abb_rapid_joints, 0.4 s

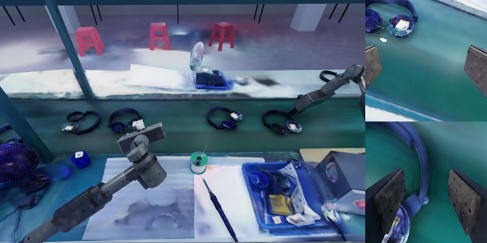R joints 137 -69 -61 -42 30 85 -43, 771 -579 49, 33 15 -93, 40 -92 0, 40. L joints 64 118 -51 -97 42 90 -76, 577 152 116, 81 14 -57, 30 -94 19, 78. Torso joints 142. Base. Camera 81 0 623, 74 0 -68, 0 -100 0
T_ROB_R: MoveAbsJ [137.5,-68.7,-61.2,-41.7,29.6,85.4,-42.5], vmax, fine, tool0;
T_ROB_R: g_MoveTo 40.1;
T_ROB_L: MoveAbsJ [64.1,117.5,-51.5,-96.7,41.6,90.2,-75.7], vmax, fine, tool0;
T_ROB_L: g_MoveTo 78.0;
Set_torso [142.0];
Set_base [0.0,0.0,0.0];

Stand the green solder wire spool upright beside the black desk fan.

T_ROB_L: MoveAbsJ [48.0,120.0,-53.9,-87.1,19.7,99.0,-79.8], vmax, fine, tool0;
T_ROB_L: g_MoveTo 77.5;
